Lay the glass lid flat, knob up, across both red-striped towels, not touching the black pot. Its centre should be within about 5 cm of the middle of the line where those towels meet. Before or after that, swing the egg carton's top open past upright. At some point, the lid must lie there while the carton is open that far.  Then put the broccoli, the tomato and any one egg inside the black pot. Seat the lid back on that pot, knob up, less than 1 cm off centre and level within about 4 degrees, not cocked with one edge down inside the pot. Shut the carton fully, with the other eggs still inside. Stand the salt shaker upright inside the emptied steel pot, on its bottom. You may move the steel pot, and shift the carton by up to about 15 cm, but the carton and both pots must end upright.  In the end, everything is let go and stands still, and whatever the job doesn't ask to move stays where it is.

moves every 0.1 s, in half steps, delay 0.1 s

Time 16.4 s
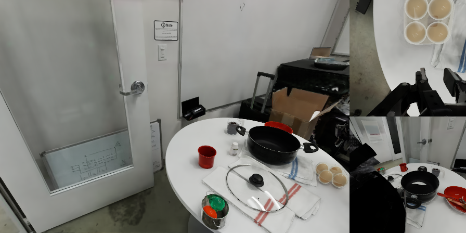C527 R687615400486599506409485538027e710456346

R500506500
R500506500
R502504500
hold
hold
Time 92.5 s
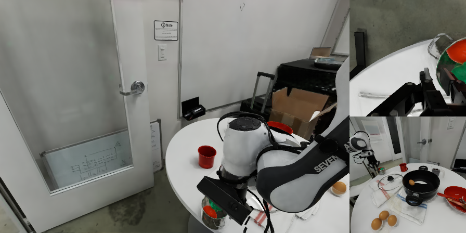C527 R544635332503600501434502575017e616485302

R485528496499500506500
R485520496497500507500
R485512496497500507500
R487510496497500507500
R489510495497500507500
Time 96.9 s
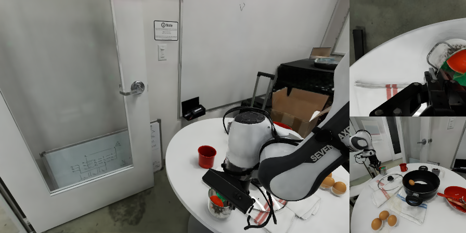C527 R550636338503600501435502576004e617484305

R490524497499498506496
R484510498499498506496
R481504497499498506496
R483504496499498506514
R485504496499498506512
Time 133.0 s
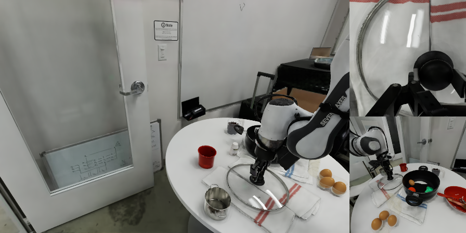C527 R587635375501600500419501442045e637477337

R501408494
R505432491
R507454489
R505470489
R503474490
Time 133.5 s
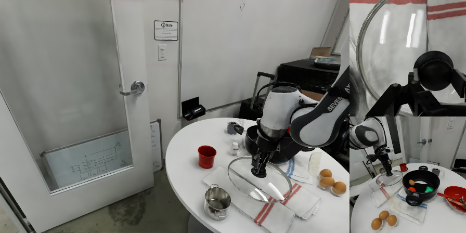C527 R587627375502600499419501442045e640470335

R499474494
R497474496
R498478498
R498486500
R498496500
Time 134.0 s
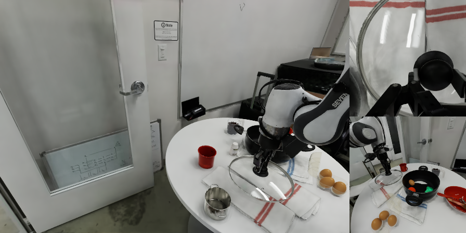C527 R587624374501600499419501442045e641468335

hold
R496506501
R496506501
R496506503
R496506503
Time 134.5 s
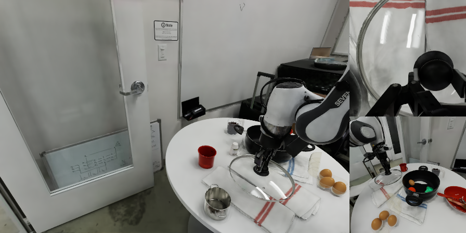C527 R587623374500600500419500441045e641467334

R496506503
R496506503
R496506503
R496506503
R496506503
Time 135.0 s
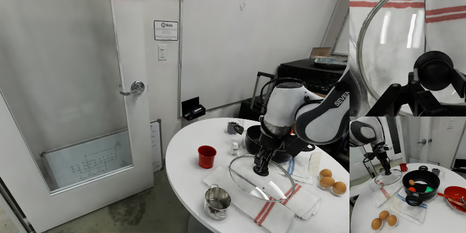C527 R587624374500600499419500442045e641467335

R496504503
R496502503
R496500503
hold
hold
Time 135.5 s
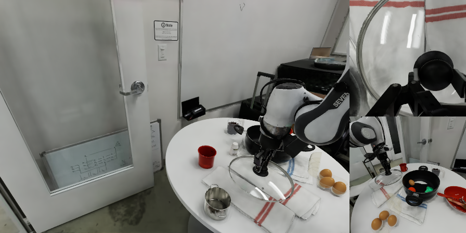C527 R587624374500600500419500442045e641467335

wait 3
R502472500
R502446502
R517402522498500502490
R534364538496500503490
R569364571494500503490
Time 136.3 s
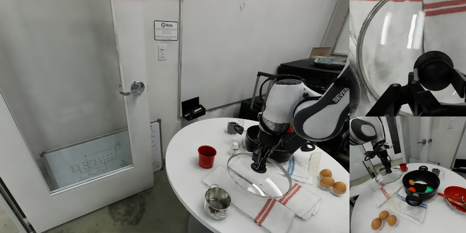C527 R585617377497600500419498441045e645464335

R597378597494500503490
R617418615494500501490
R623454622494500501490
R617480623492498501490
R603492625492498501490
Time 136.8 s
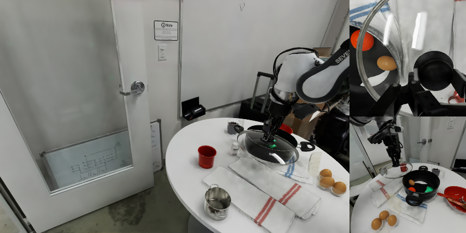C527 R607602404495600498419495442045e662456341

R589498629492498503490
R580502632493500505490
R568508622493500505490
R560512611493500505490
R540518583494500503490
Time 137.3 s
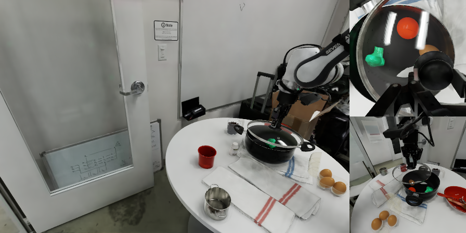C527 R623601426493600496419492442045e671461349

R525522563494500503490
R507518533
R498510514
R495504505
R496498501
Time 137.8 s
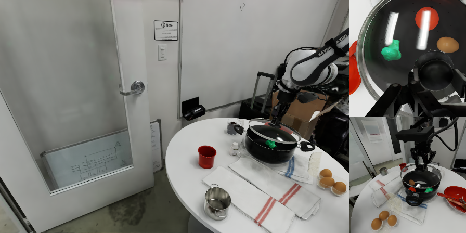C527 R626605433491599495420490441045e674467353

R500496500
R502496500
R502496500
hold
hold
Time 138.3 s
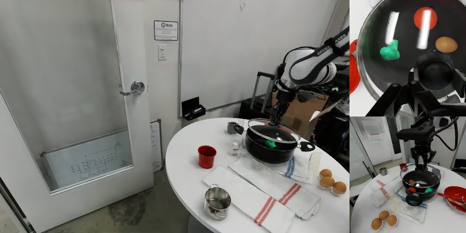C527 R626604433491599494420489442045e674467354

hold
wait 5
R496516503
R492532503
R492542503
R492550503
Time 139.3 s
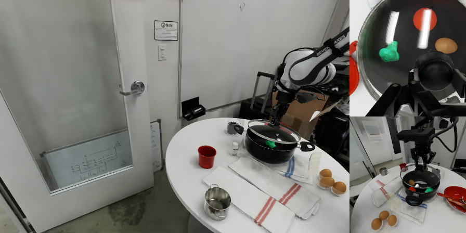C527 R626607433491599493419488442045e674469354

R495542507
R493532509
R493520511
R495512511506498499490
R500506514506498499490
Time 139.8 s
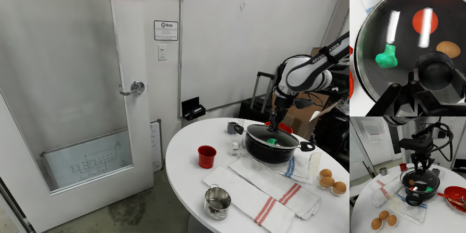C527 R626612432491599491419487443045e674473356

R504504516506498499490
R508504517506498499490
R512504516506498497490
R514506514506498497490
R512508512507498495490
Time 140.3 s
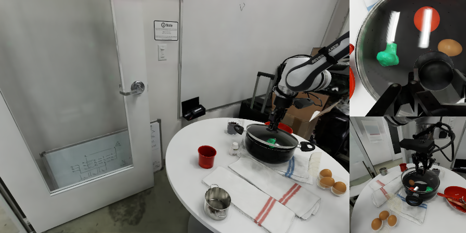C527 R626612434490599492419487443045e673474357

R510512511509498493490
R510516511511498490490
R510518511512498488490
R510520511512498486490
R510522511514498486490
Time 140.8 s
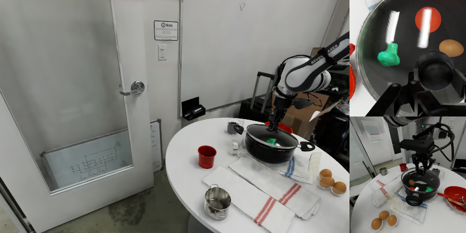C527 R626613434493599493419490442045e672474356

R512522510514498486490
R512522510512498488490
R512522510513500490490
R512520510511500492490
R510518511511500492490
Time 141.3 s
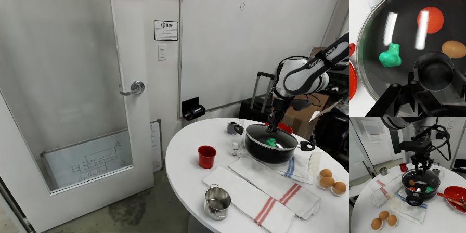C527 R626614433496600494419494442045e669474356

R510518511511500492490
R510516511511500492490
R510516511511500494521
R512516510509500495521
R512516510509500495521
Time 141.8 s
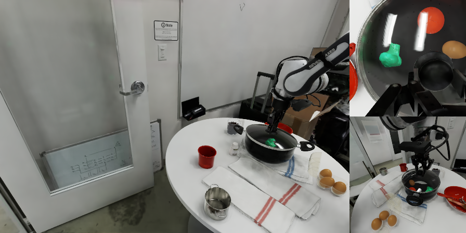C527 R626615435497600497419496442051e669474356

R510516501505500495515
R505510493500498498506
R501504490
R501500492
R501500492
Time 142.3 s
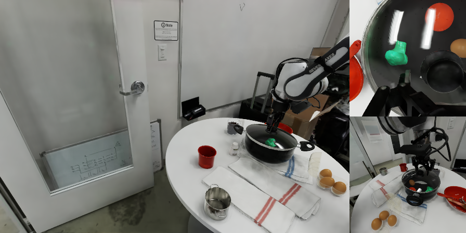C527 R627617435499600500419499441066e668475356

R501500492
R501500492
R501500492
R501500492
R501500492
R501500492
R501500494
R501498496
R502498498
R502498498
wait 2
R502496500
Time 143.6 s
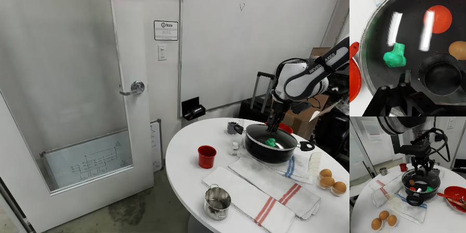C527 R627617435499600499419498441066e668475356

R500496502
R500496502
R500496502
R500496502
R496492501
R494486499499502504500
R490484497499502506494
R485480496499502508494
R487484494499500506495
R489488495
